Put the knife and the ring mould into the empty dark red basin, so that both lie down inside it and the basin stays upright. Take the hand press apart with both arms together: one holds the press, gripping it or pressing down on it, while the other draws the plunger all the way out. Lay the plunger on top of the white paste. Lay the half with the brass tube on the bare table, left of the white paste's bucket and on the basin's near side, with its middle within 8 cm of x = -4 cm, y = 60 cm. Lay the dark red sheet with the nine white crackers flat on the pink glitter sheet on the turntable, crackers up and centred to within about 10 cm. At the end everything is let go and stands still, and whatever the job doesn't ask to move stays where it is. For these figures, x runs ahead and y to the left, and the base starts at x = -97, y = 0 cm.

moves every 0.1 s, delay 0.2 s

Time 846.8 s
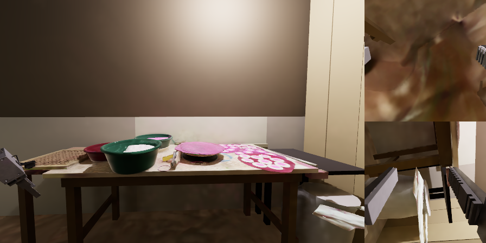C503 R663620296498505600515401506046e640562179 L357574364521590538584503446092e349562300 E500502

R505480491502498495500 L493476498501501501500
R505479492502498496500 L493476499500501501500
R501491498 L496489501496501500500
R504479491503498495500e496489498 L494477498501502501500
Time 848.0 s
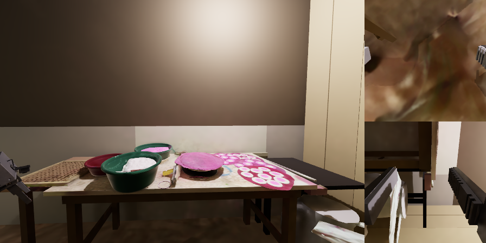C503 R668632283492500600500400500046e639578176 L351579359522592533581502441092e348563295 E500502

R504479492 L493476498501501501500
R504479492 L493477498500501501500
R501492498 L496489501496502500500
R504480492 L494476499501502502500
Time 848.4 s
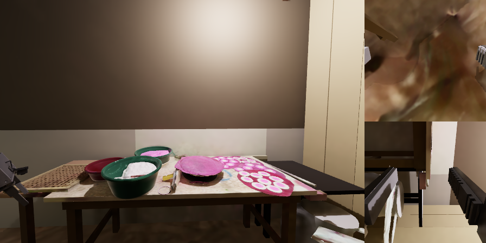C503 R669633284491500600500400500046e640578180 L348578359522592532580502440092e347561295 E500502

R504479492 L493476499501501501500
R502491498 L495489501496501500500
R504479492 L493476498500501501500
R504479493 L494476498500501501500
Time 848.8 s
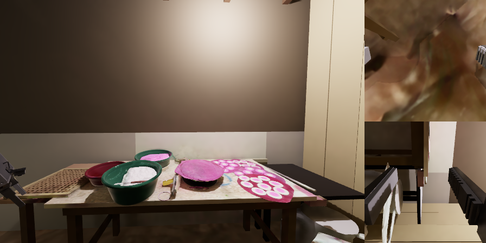C503 R668639278494501600500400501046e634583180 L345582365523593529577501436092e344561301 E500502

R501492498 L496488501496502500500
R500497501 L497496501
R500496502 L498497501
R500498501
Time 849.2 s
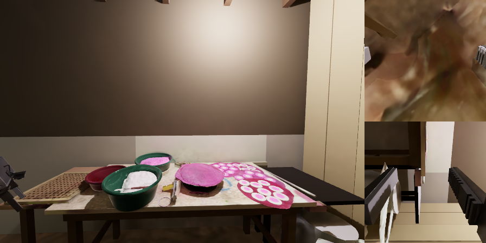C503 R670646278492500600500400500046e637590182 L343587361523594526576500436092e345564298 E500502

hold
hold
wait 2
E500713
E500713
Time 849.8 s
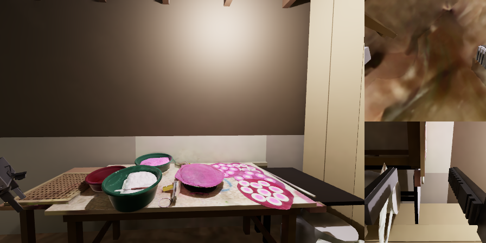C503 R670647278492500600500400500046e637591183 L343588362522594526576500435092e345565298 E500507

E500668
E500598
E500527
hold
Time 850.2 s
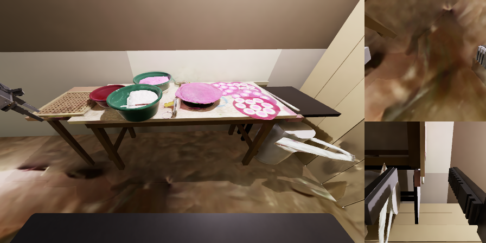C540 R671637270493500600500400500046e638581175 L345578356523594526576500435092e347554292 E500540

hold
B505500500
B510500500
B515500500
B518501500
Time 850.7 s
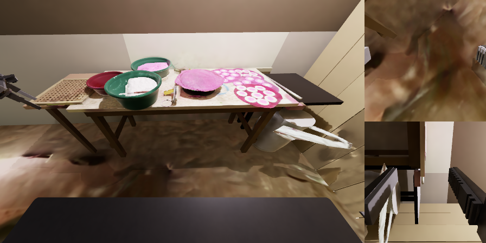C546 R670636265494500600500400500046e636580170 L345577354523594526575500434092e346554291 E500545

B518501500
B518501501
B518501501
B518501501
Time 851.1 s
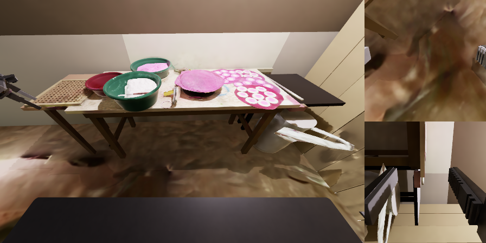C545 R668634267493500600500400500046e635579172 L342576353523594526576500435092e343552289 E500545

B518501501
B518501501
B518501500
B518501500
